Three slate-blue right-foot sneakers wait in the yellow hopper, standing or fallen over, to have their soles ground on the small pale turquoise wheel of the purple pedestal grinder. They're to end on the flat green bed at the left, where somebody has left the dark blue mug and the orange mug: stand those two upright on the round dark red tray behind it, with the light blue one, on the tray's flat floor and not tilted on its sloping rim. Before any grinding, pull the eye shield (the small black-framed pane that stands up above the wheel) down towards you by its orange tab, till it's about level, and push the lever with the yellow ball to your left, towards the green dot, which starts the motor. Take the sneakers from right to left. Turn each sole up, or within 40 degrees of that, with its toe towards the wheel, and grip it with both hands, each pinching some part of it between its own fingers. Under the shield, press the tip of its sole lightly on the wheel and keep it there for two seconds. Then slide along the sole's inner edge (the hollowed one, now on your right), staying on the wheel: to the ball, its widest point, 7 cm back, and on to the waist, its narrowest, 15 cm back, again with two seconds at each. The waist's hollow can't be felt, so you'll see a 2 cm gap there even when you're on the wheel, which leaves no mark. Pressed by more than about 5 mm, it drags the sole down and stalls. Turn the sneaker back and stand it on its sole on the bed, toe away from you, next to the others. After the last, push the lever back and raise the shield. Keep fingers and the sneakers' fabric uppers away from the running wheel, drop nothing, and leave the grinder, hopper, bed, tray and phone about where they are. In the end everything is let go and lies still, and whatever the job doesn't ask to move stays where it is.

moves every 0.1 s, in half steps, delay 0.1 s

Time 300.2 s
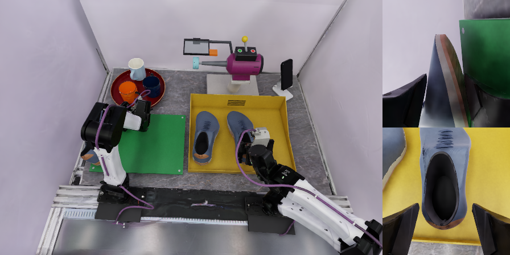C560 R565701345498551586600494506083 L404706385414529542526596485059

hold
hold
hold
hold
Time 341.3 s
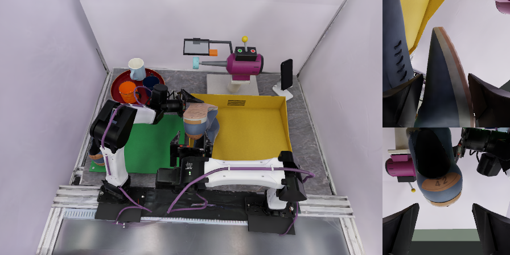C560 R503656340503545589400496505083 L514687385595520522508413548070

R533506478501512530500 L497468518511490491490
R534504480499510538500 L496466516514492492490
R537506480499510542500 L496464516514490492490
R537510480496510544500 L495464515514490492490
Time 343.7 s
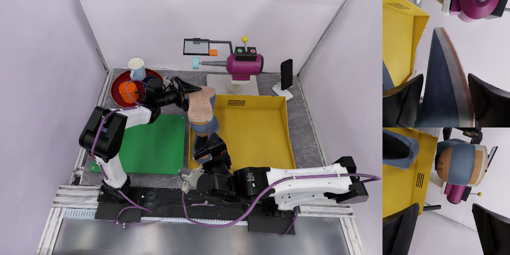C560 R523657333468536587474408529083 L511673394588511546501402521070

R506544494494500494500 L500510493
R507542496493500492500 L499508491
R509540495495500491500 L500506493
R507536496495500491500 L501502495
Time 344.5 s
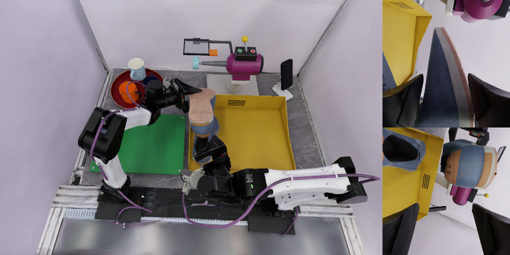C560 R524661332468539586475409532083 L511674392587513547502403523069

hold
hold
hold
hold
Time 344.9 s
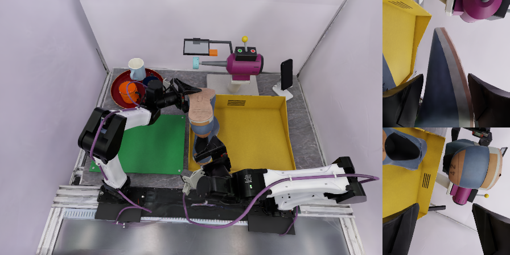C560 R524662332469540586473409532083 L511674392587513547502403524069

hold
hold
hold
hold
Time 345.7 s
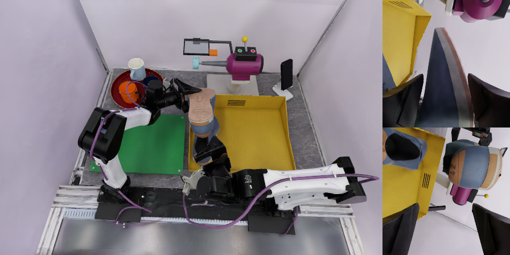C560 R524662332469540586473409532083 L511674392587513547502403524069

R511506503493506532500 L499494503506496503490
R514508504490510546500 L498490504509492507490
R514504504488510558500 L496486505511492507490
R505500504488512565500 L496486505512490509490
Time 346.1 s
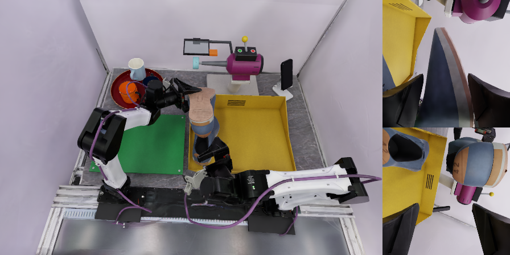C560 R526664332467538586481408534083 L511673393586513549502403522069

R501504506486512566500 L496488505512490509490
R500502507486512566500 L495492508511488510490
R497500506484512567500 L495494508508488509490
R495498508485510569500 L494494506508488509490
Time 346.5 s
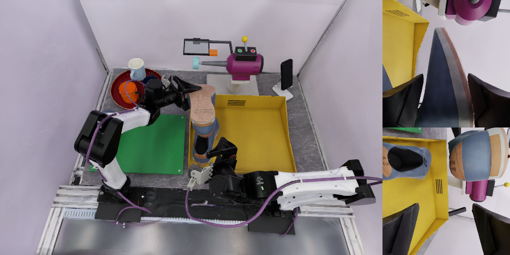C560 R528666332462533587507408538083 L511670393584512553504401517069

R493498509485510569500 L492494507510488508490
R493500509485508569500 L492492507511488510490
R492496510485508569500 L493492509511488510490
R492494510485506569500 L493490509511488510490
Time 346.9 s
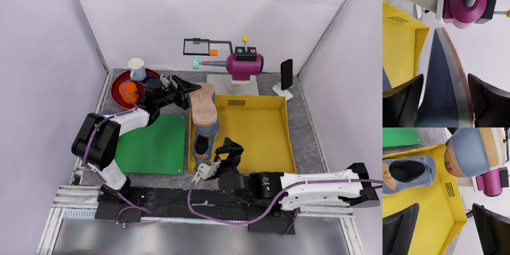C560 R530668333459526587533415541083 L510668394581512557506401513069

R490492511486506571500 L493490509511488510490
R490492511486506571500 L492488507511488510490
R490492511486506571500 L492488507511488510490
R489490513488504570500 L492488507512488512490
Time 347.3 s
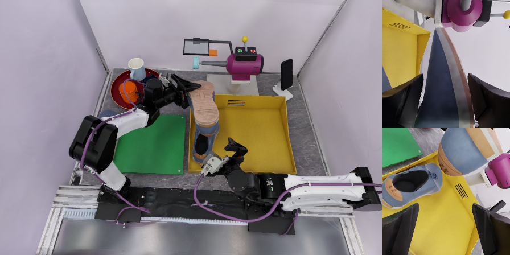C560 R530670335457519588557430543083 L509667394578513561508401510069

R489488513489504572500 L492490507512488512490
R489486513489504572500 L493492509510488513490
R489484513489504572500 L493492509510486513490
R490480515490502573500 L493490509508486514490
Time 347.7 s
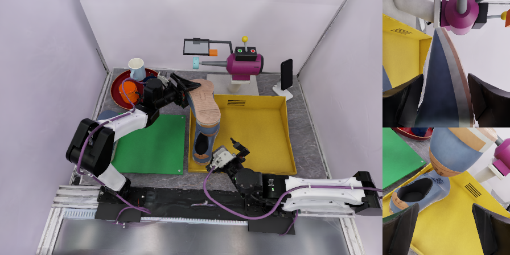C560 R531671337457512590575450542083 L509665394575513565512401506069

R491480517492502572500 L493488509510486513490
R491476517492502572500 L493484509510486513490
R490472518493502571500 L492482510510486513490
R490466518495500570500 L493482509510488513490
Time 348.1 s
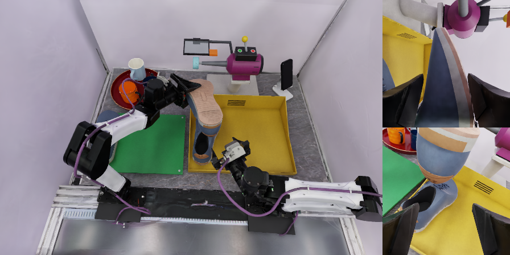C560 R532672339460503592589475539083 L508665394570516569517402505069

R490470518496500568500 L494478510510488513490
R488472512498496555500 L495476512511490510490
R488472512498496552500 L497474511510490508490
R490470511498496552500 L498468513511490507490
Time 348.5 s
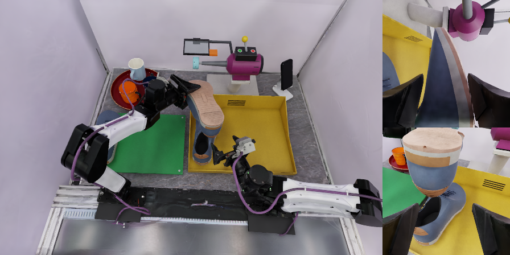C560 R532670342464496593593500536083 L507667393566520572523403506069

R493474511499496549500 L498462513513492506490
R492478507501494537500 L500460512514494504490
R490480503503492524500 L499458514513496502490
R490482499502492515500 L502458515513496499490
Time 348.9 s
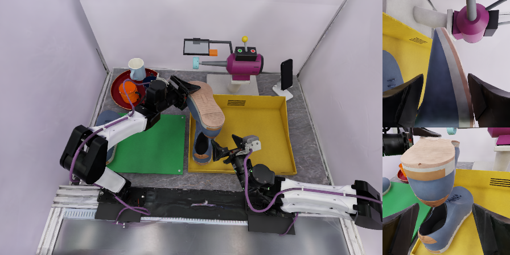C560 R532669344467491594592517534083 L506668393564523574527404507069

R490484499503492510500 L504456514512498497490
R490488499502492508500 L503458512512498497490
R490488499504492507500 L502470508508500498490
R493488500504494507500 L502486503
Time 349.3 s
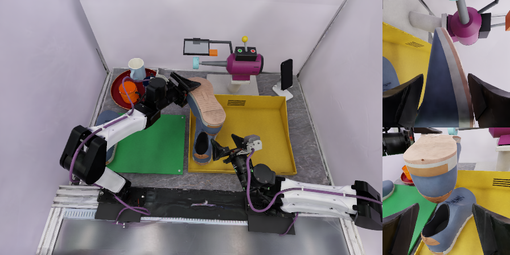C560 R531668344466490593591520535083 L507663395563520575526404503069

R495492499503496505500
R497496499
hold
hold
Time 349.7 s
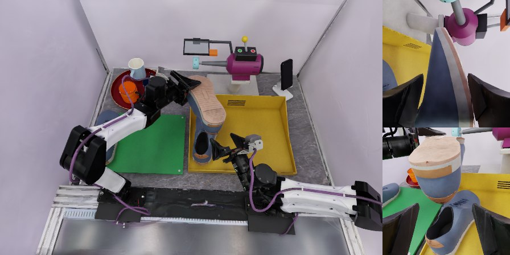C560 R530666344464487592590522538083 L507662395563519576526404502069

R503504501
R503504501
hold
hold
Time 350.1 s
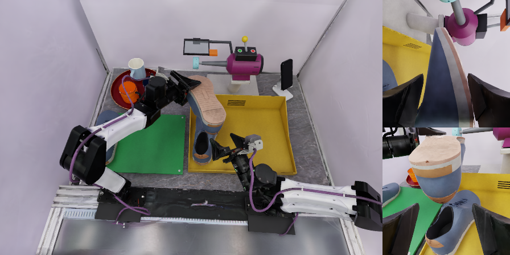C560 R530666343464487592590522538083 L507662395563519576526404502069

hold
hold
hold
hold
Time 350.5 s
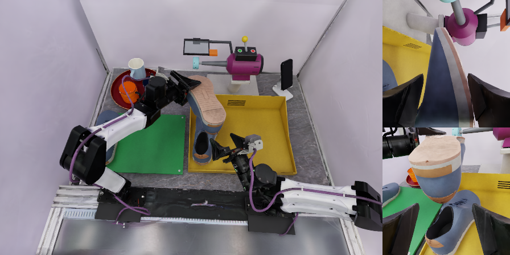C560 R530666344464487592590522538083 L507662395563519576526404502069

hold
hold
hold
hold
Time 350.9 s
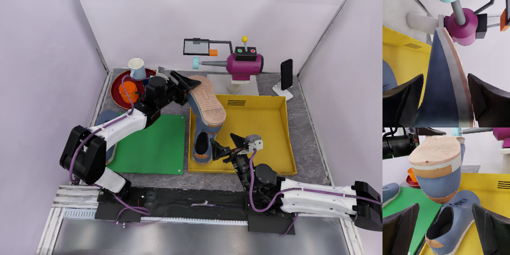C560 R531666343464487592590522538083 L507662395563519576526404502069

hold
hold
hold
hold
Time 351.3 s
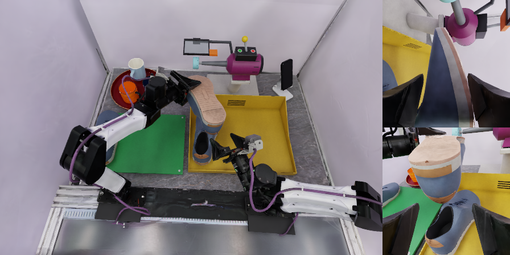C560 R531667343464488592590522538083 L507662395563519576526404502069

hold
hold
hold
hold
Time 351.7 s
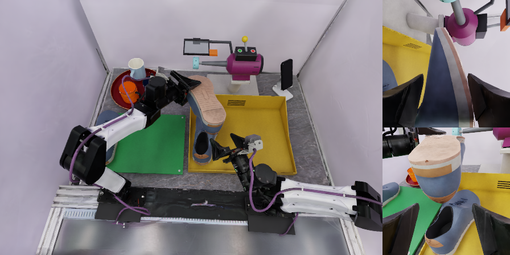C560 R531667343464488592590522538083 L507662395563519576526404502069

hold
hold
hold
hold
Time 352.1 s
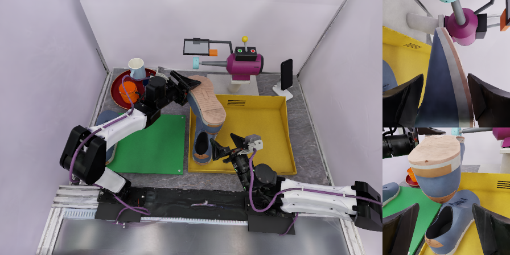C560 R531667344464488592590522538083 L507662395563519576526404502069

hold
hold
hold
hold
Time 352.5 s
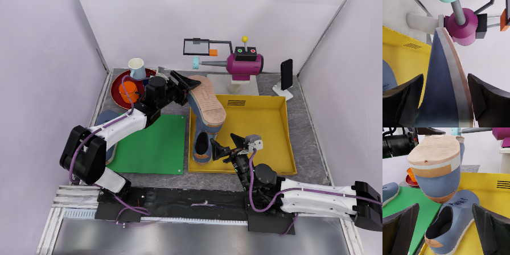C560 R531667344464488593590522538083 L507662395563519576526404502069

hold
hold
hold
hold
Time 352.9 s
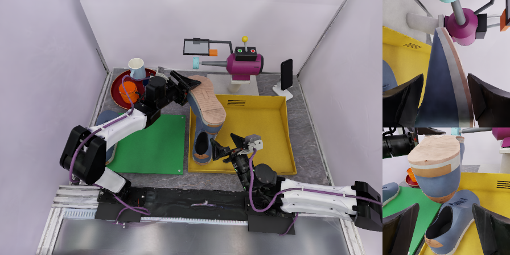C560 R531667344464488593590522538083 L507662395563519576526404502069

hold
hold
hold
hold
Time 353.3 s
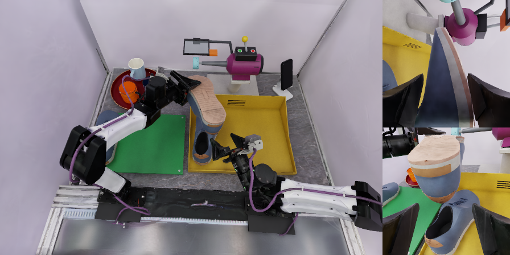C560 R531667344464488593590522538083 L507662395563519576526404502069

hold
R486500504498506497500
R475498508495514491500
R464496514496518489500
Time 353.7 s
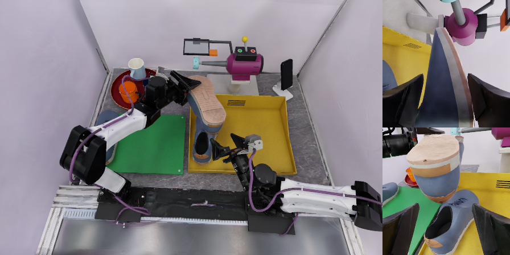C560 R531668344466489593591521536083 L507662395563519576526404502069

R459478517498518492500
R470464527501516502500
R478460534503512505500
R486458527503506510500
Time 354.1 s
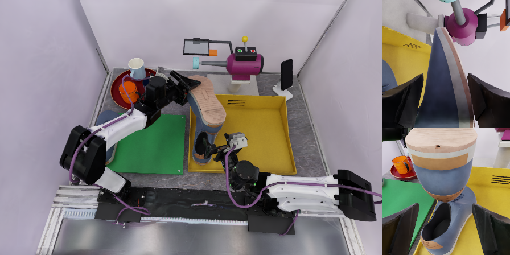C560 R525672347472496596595512529083 L507662395563519576526404502069

R487464529505504509500
R485468523505500509500
R481470523505496509500
R477468520505494509500
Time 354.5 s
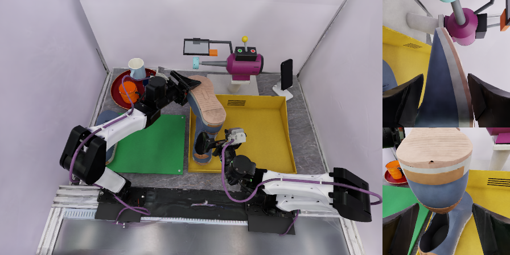C560 R526671351477496597597512523083 L507662395563519576526404502069

R475466517505492509500
R472466516503492510500
R473466518503492510500
R476468514503494510500
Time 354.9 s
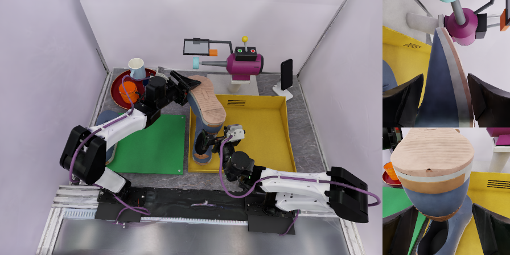C560 R525670354477496597597511524083 L507662395563518576526403502069

R480472509503494510500
R481474504503494510500
R483472503503494510500
R485472502503496510500
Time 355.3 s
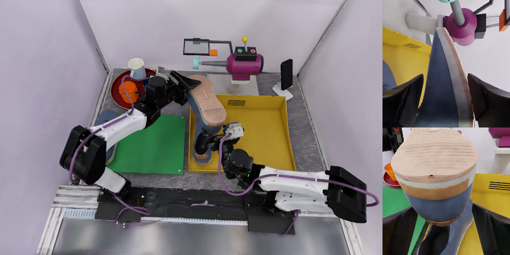C560 R524670356476496597596512524083 L507662395563518576526403502069

R484472500503496510500
R485476502504496507500
R488484500503496505495
R493492500502496503495
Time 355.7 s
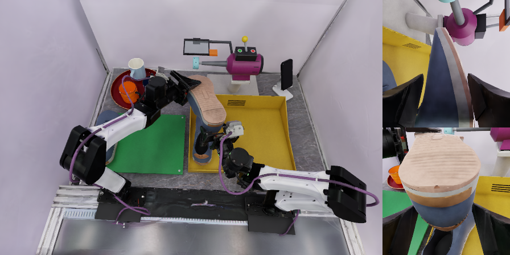C560 R523667356475494597596514525082 L507662395563518576526403502069

R497496499501498502492
R497496499501498502492
R497496499501498502492
R497496499501498502492
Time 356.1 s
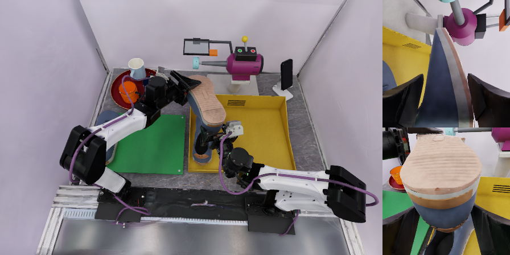C560 R522667356475494597596514526076 L507662395563518576526403502069

R497496499501498502492
R497496499501498502495
R497496499501498502495
R497496499501498502506
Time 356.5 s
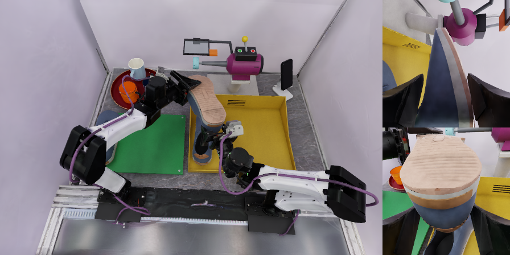C560 R522667356475494597596514526075 L507662395563518576526403502069

R497496499
R497496499
R497496499
R499496498
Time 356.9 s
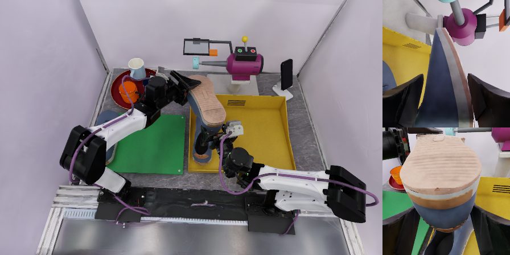C560 R522667356475494597596514526075 L507662395563518576526403502069

R499498498
R498498497
R499498498
R499498498
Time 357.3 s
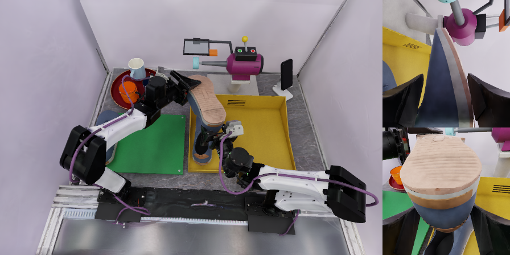C560 R522667356475494597596514526075 L507662395563518576526403502069

hold
hold
R499496498
hold
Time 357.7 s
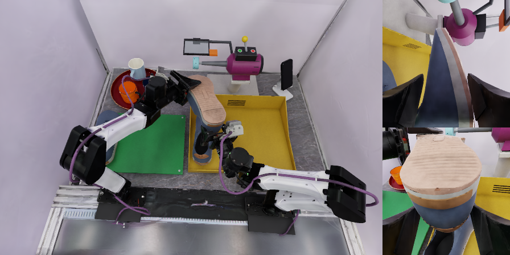C560 R522667356475494597596514526075 L507662395563518576526403502069

hold
hold
hold
hold
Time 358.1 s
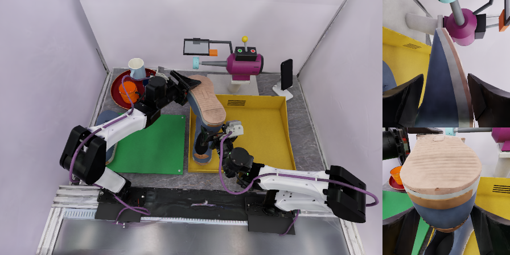C560 R522667356475494597596514526075 L507662395563518576526403502069

hold
hold
hold
hold
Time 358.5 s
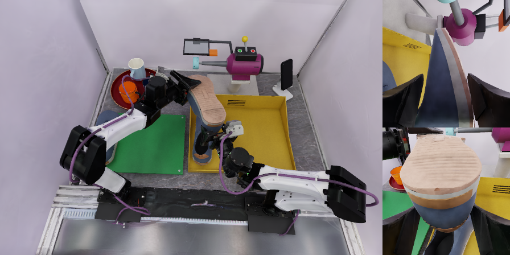C560 R522667356475494597595514526075 L507662395563518576526403502069

hold
L499504498
hold
L499504498
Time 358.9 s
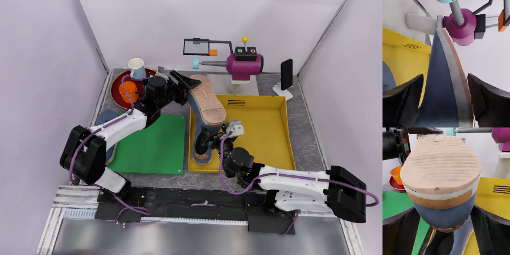C560 R522667356474494596595514526075 L507662395563518576526403502069

L499504498
L499504498
L499504498
hold
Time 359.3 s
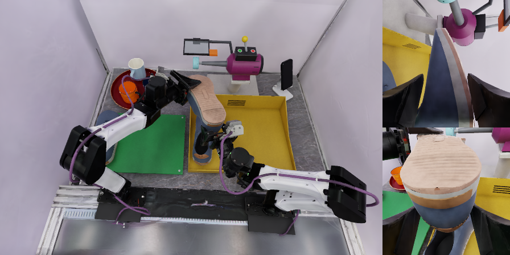C560 R522667356474494596595514526075 L507662395563518576526403502069

L499504498
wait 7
R495500508 L495502508
R490498518 L490500515
R484496524 L488500523
R481494530 L489498528
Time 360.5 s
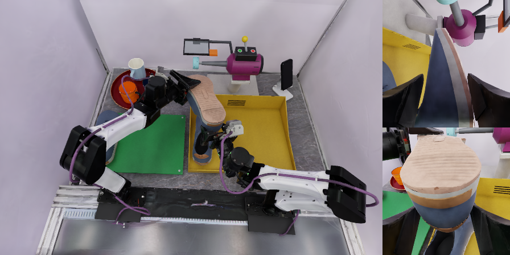C560 R522667357473493596595515527075 L506662396562518576526403502069

R481490535 L491494531
R483488534 L493490532
R488488526 L498490524
R488488523 L499490522
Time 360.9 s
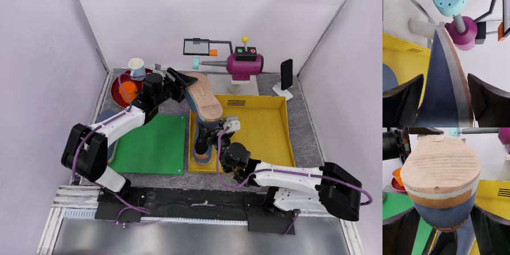C560 R519667360472493596595515528075 L503662399562519576526404502069

R488490523 L501492521
R488488526 L498490524
R490490522 L501492521
R492490518 L505492516
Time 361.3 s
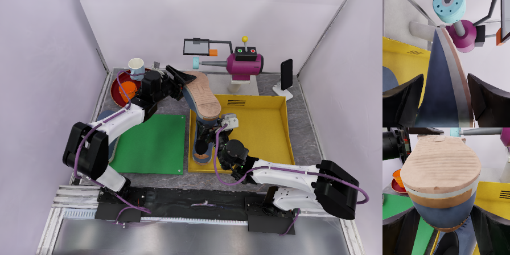C560 R518667363472493596595515528075 L502662402562519576526404502069

R496490516 L506492515
R496490516 L506492515
R497490518 L506492515
R497490518 L506492515
